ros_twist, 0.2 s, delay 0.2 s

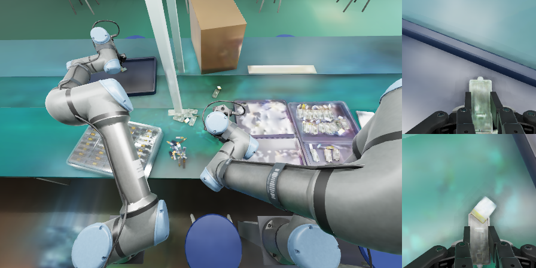R 462 -81 25, 37 -12 -92, -29 -96 1, 22. L 949 543 35, 42 23 -88, 48 -88 0, 23. Camera 77 -2 766, 45 1 -89, 0 -100 -1

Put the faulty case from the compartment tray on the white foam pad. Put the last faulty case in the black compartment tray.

right_twist: {linear: {x: -0.003, y: 0.000, z: 0.046}, angular: {x: 0.00, y: 0.00, z: 0.00}}
right_gripper: {position: 0.000}
left_twist: {linear: {x: -0.015, y: -0.001, z: 0.034}, angular: {x: 0.00, y: 0.00, z: 0.00}}
left_gripper: {position: 0.000}
